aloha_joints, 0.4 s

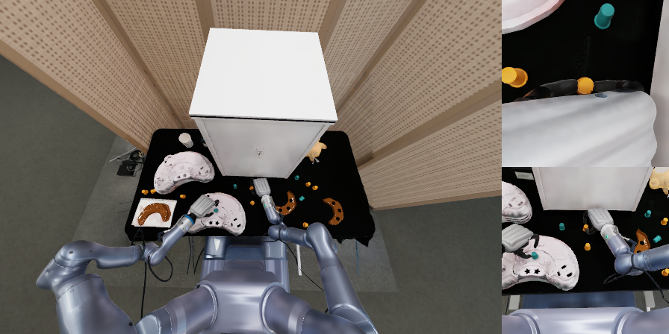R joints 53 -122 9 -52 -47 57 -21, 442 -44 20, 4 52 -86, 98 16 14, 16, tips 6 102 105, -7 121 136, -14 88 86, -30 82 72, -47 87 67. L joints -32 -83 4 -99 73 55 26, 308 158 73, -14 -32 -94, 92 -40 -1, 32, tips -14 105 115, -4 132 140, 8 84 88, 24 83 75, 41 91 65. Camera 222 -24 901, 37 -1 -93, 0 -100 2
[-0.550, -1.449, 0.076, -1.723, 1.281, 0.962, 0.460, 0.34, -0.014, 0.105, 0.115, -0.004, 0.132, 0.140, 0.008, 0.084, 0.088, 0.024, 0.083, 0.075, 0.041, 0.091, 0.065, 0.928, -2.123, 0.155, -0.915, -0.823, 1.000, -0.366, 0.17, 0.006, 0.102, 0.105, -0.007, 0.121, 0.136, -0.014, 0.088, 0.086, -0.030, 0.082, 0.072, -0.047, 0.087, 0.067]

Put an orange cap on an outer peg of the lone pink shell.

[-0.595, -1.374, 0.099, -1.668, 1.411, 0.924, 0.299, 0.41, -0.014, 0.106, 0.114, -0.004, 0.132, 0.140, 0.008, 0.084, 0.088, 0.024, 0.083, 0.075, 0.041, 0.091, 0.065, 0.950, -1.963, 0.109, -1.142, -0.895, 0.985, -0.372, 0.00, 0.006, 0.102, 0.105, -0.007, 0.120, 0.136, -0.014, 0.088, 0.086, -0.030, 0.082, 0.072, -0.047, 0.087, 0.067]
